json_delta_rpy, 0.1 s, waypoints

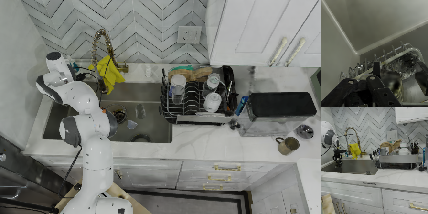R 347 676 -11, -9 13 -99, -99 -15 7, 45. Camera 54 -250 1178, 41 30 -86, 60 -80 0

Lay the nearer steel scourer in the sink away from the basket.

{"arm": {"position": {"x": 2.4, "y": 3.8, "z": 1.8}, "rotation": {"roll": 0.8, "pitch": 0.3, "yaw": 2.0}, "grip": 0.52}}
